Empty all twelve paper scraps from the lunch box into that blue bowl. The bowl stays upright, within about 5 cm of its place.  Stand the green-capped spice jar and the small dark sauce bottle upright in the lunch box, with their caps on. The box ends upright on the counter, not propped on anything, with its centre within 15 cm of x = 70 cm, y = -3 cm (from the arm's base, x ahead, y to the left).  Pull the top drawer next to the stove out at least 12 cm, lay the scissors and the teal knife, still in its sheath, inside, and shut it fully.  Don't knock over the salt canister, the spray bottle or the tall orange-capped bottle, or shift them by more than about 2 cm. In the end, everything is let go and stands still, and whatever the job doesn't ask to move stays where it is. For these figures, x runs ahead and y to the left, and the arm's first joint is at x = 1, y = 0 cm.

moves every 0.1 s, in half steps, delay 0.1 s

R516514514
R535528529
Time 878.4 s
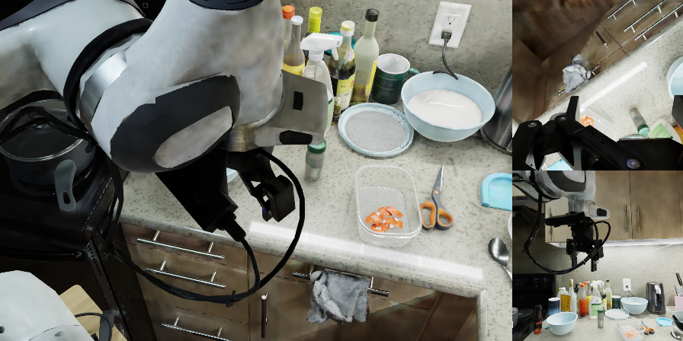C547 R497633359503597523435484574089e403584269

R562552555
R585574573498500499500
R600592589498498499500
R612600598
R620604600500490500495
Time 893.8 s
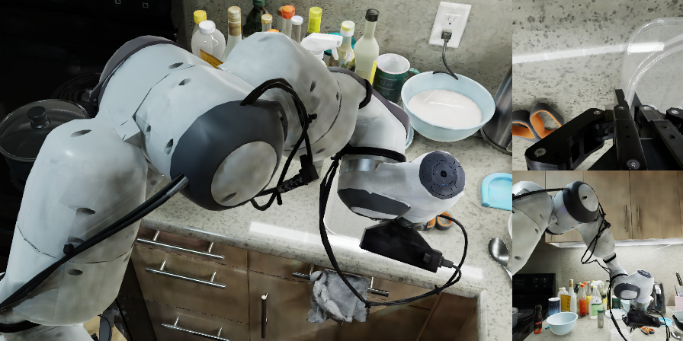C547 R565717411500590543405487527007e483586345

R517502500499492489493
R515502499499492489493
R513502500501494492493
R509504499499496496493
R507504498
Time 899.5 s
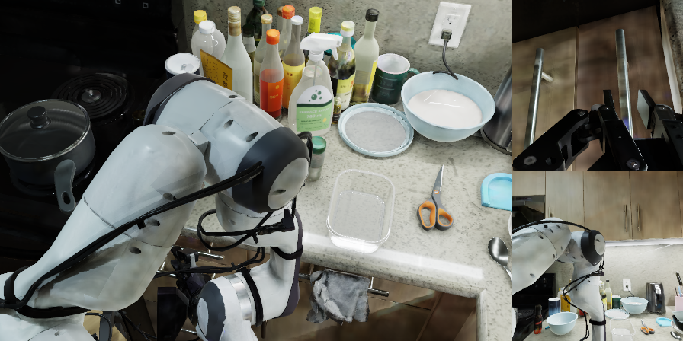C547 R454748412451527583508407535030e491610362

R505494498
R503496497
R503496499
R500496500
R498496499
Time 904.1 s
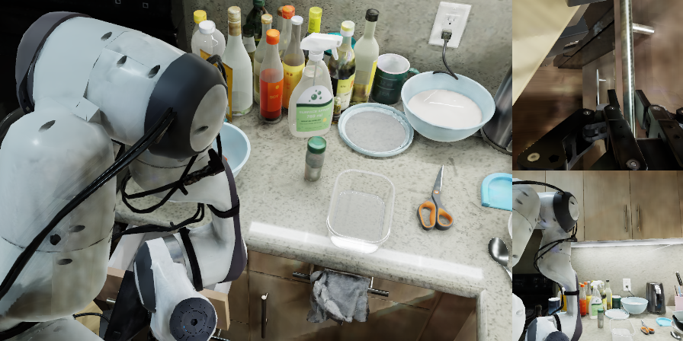C547 R448750377466582545523461589021e466582353

R510494463489500494500
R510494465491500495500
R508494471492502497500
R506494483
R504494495
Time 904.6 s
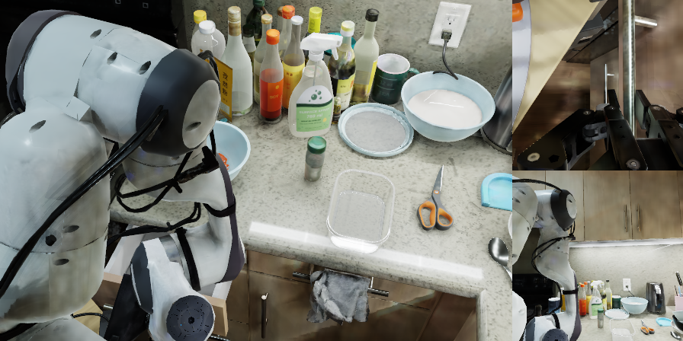C547 R449750372468586541521465591021e464581353

R501496504
R499496510
R496498511
R496498511
R496498511
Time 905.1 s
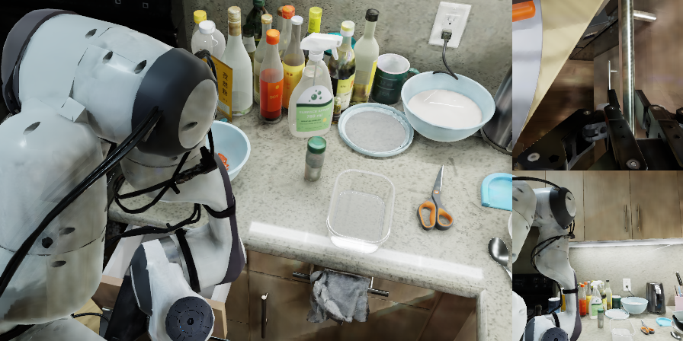C547 R450749371469586540522465591021e464580352

R496498511
R496498511
R496498511
R496498511
R496470507
R494444504499500502500
R496424505493500502500
R501414504487500502500
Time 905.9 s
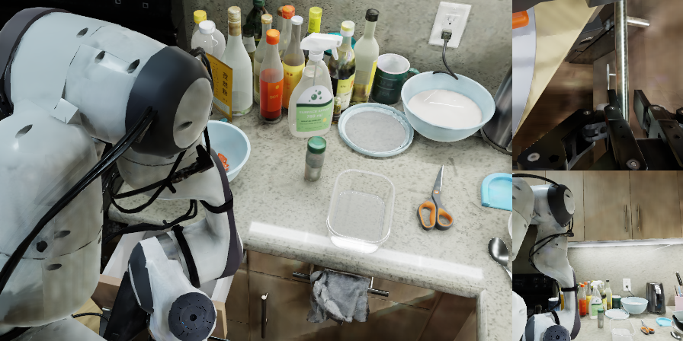C547 R448746372466586539522467592021e460577347

R504412512485498499500
R505414516486496497500
R500428538492488491500
R496442556499480489500
R490460585513464481500
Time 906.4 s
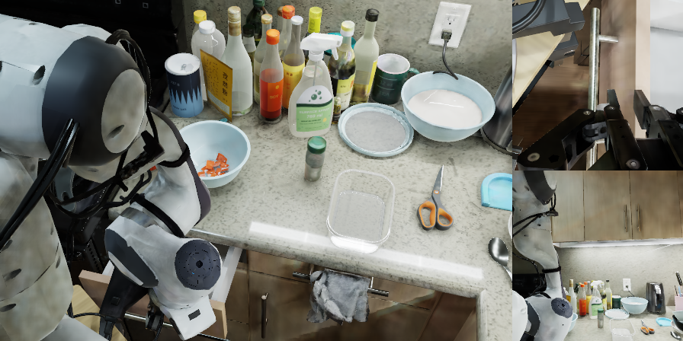C547 R449732378465588531516473595021e449568334

R488476608523454476500
R488472623531442472510
R486466626538434469510
R486452616541430467517
R485438607543428466509
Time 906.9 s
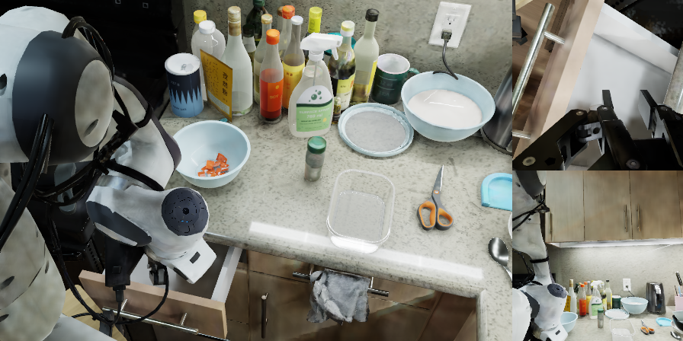C547 R446724397468588536483458589033e443567330

R485426599544428464516
R487418595546428463509
R485414592546428463516
R486414590546426463509
R486418590546426463515
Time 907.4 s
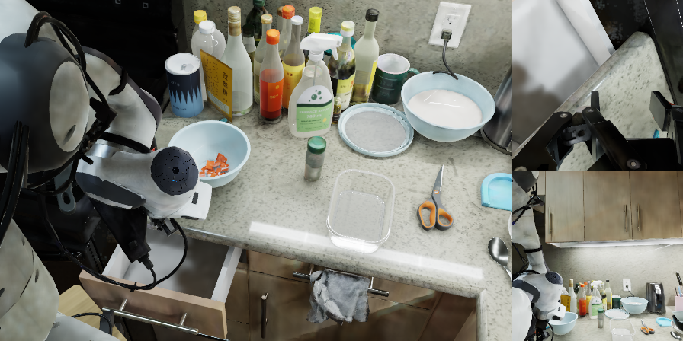C547 R443710416468583545439446558056e440565325

R484420590546424465508
R487432588546424465512
R492444586546424465506
R499460582546426465508
R509474579544426464500
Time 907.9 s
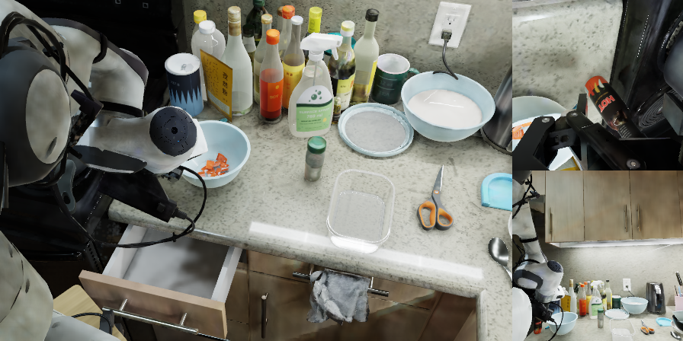C547 R439694432465577553412454508075e438565322

R520494577544426464500
R527512575542426464500
R532526572540430465500
R534534569540434465500
R526540566533444471500
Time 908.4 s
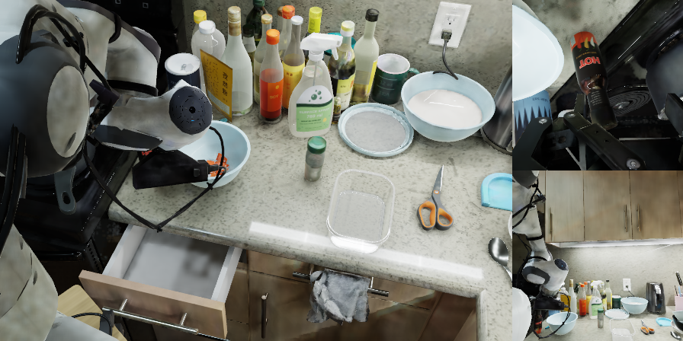C547 R440689443459573555411480459078e441566326

R519544562529452476500
R506556561520466484500
R496564562514476490500
R498558548510484497500
R500546536507490498500
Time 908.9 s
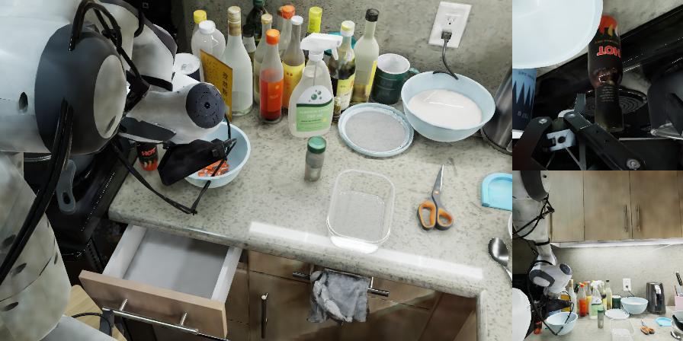C547 R440694452455571554422498437078e446569336

R505534527504494499500
R508524520
R509520518
R508520513
R509522511
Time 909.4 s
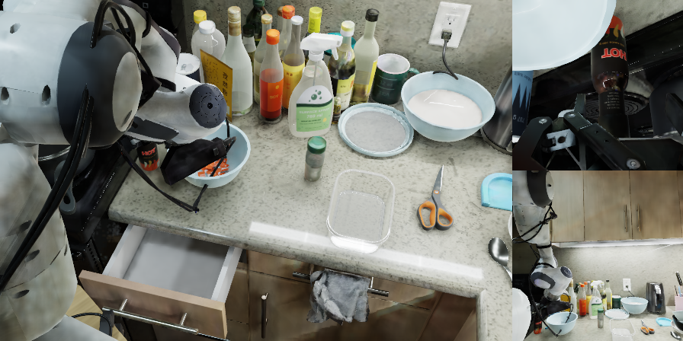C547 R440696454454571554423499436078e448571340

R509518510
R510510508
R509502505
R506496502
R501494498
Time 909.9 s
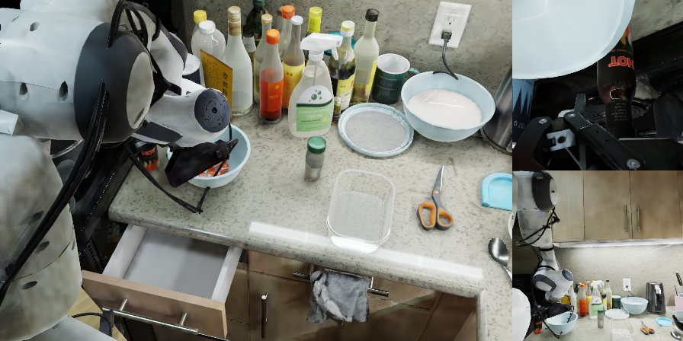C547 R441699456454570554424500435078e449572343

R497494497
R498496495
R498496495
R498496495
R498496495
R498496495
R498496495
R498496495
R489510507
R482524517
R476536526
R476548534
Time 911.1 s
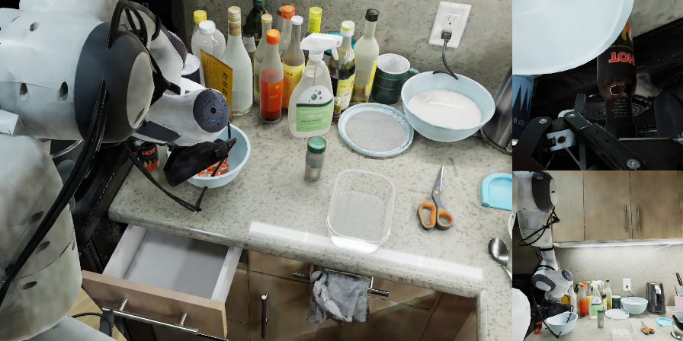C547 R439699456453569555424499435078e449572344

R478556541
R478558545
R487548538
R496538530
R500528523
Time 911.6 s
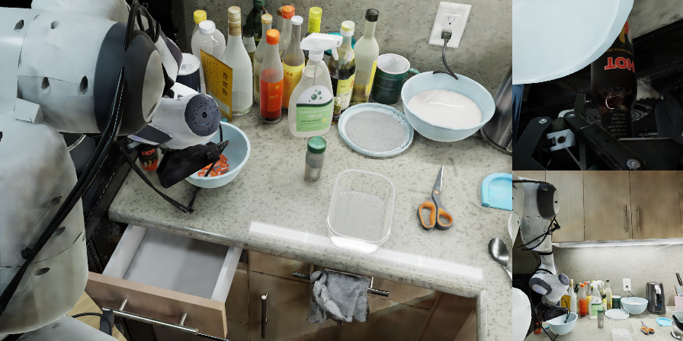C547 R435704460452569555424499435078e450575349

R504522520
R502518518499502496460
R503518516499502496460
R500518513499502497460
R499516508500500500460
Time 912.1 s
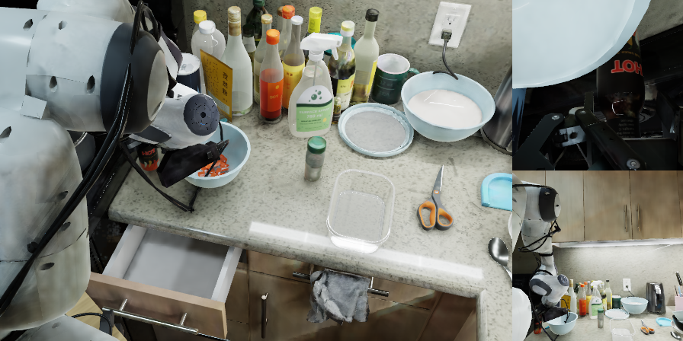C547 R435706462454570555423500436053e451577351

R501510504500500500460
R504504501500500500460
R504478493499500502460
R504450489499500504460
R510412465497502516490
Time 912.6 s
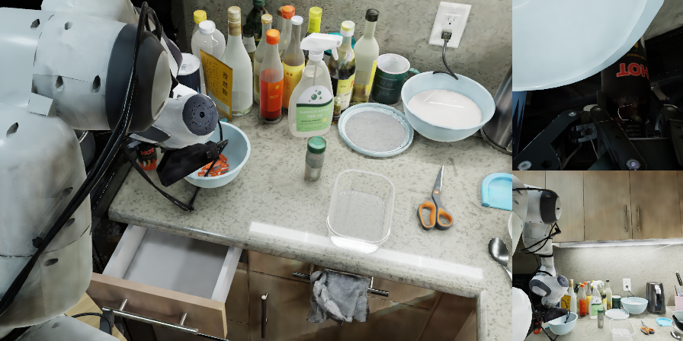C547 R435707463454569555423500436041e451577352

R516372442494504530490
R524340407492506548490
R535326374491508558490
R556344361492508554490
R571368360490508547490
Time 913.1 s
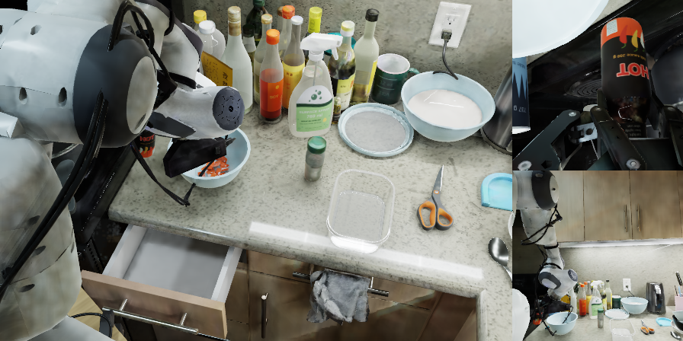C547 R441686455440557557423480439038e450571339

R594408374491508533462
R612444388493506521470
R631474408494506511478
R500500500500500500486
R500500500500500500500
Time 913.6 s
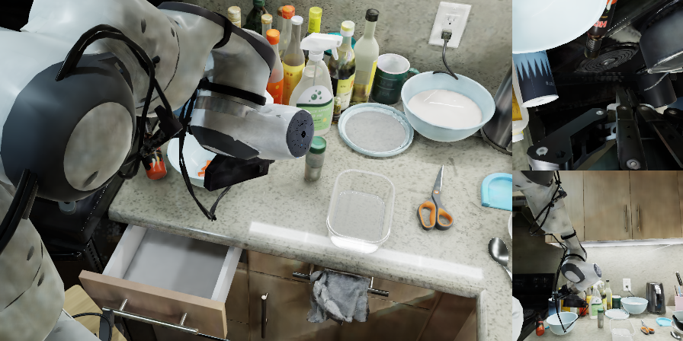C547 R465676441439550562422472445000e451567327

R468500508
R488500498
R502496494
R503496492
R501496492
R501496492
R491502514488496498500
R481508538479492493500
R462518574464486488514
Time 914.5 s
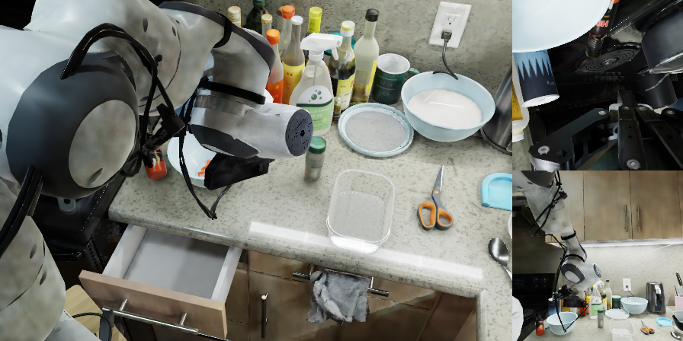C547 R460677444438552559423473443000e451568330

R445528606451480483508
R421544625439476479538
R409560636433474475530
R414572621431476474540
R427578608431480472540
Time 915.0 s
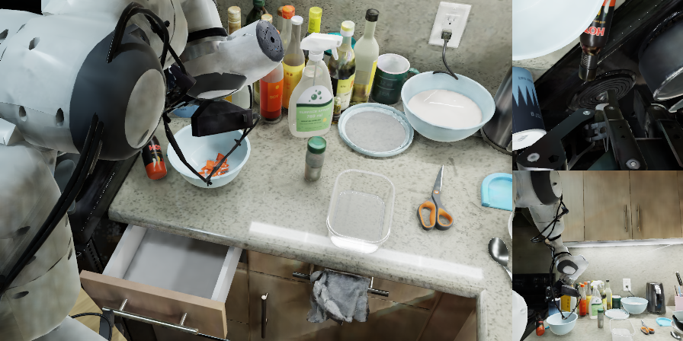C547 R446682461441576526428464441032e454574345

R459580577431480472540
R487576550429480472534
R513568530431482472524
R526562522434484471514
R526558515444488472500
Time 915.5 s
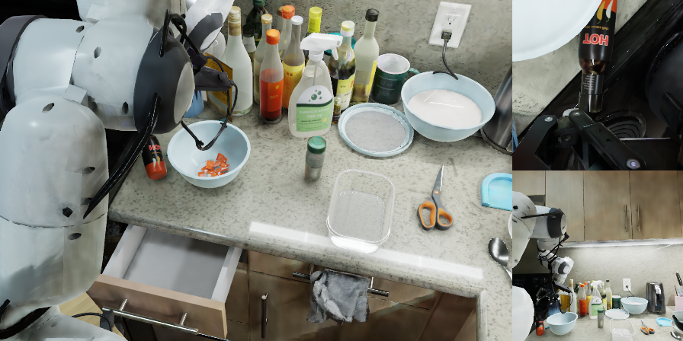C547 R439693469452587488430453446074e455590366

R520556511452490473500
R508558503465494479500
R498560493474496483500
R501542492484500486500
R505522491489500488500
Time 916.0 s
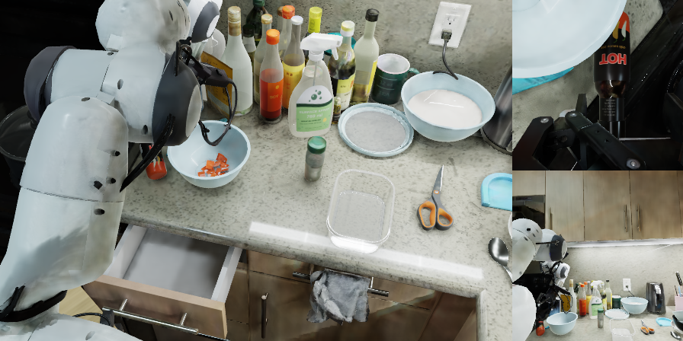C547 R440703469461586466429449452076e455607379

R509502492491502490500
R510494491492502491500
R510494491492502491500
R508498490492502491500
R505500491494502492500
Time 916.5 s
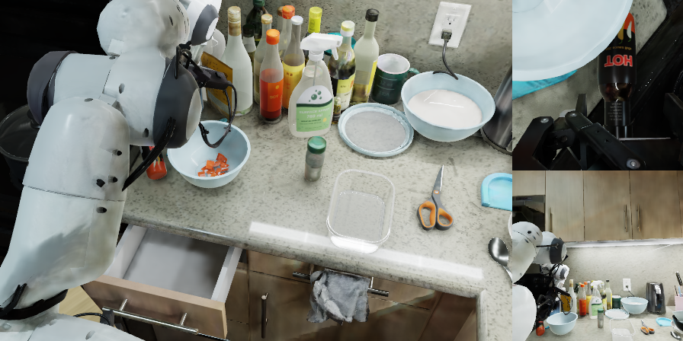C547 R440705469463585464428449453076e454610380

R502500494496500494500
R499502496
hold
hold
hold
